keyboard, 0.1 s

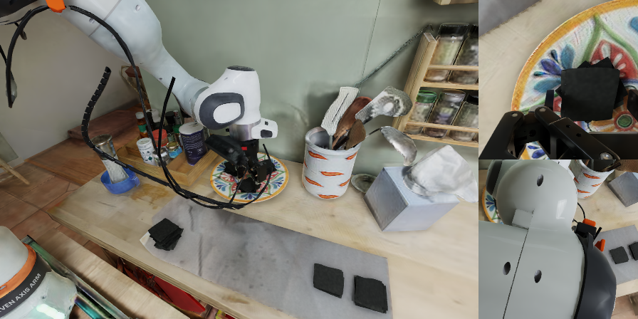R -8 492 557, 0 100 -6, -61 4 79, 76. Camera 524, -4 58 81, 100 7 0

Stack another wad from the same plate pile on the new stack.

> x1
